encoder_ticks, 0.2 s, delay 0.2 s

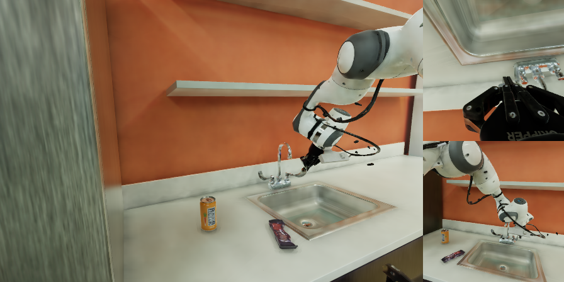R joints -21 42 -5 -94 51 163 -66, 716 -351 100, 56 -6 -83, 10 99 -1, 0. Camera -54 463 398, 92 -36 -14, -37 -93 -3
1805,2522,1994,976,2626,3907,1296,0

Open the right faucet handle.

1805,2512,1994,962,2615,3888,1293,0
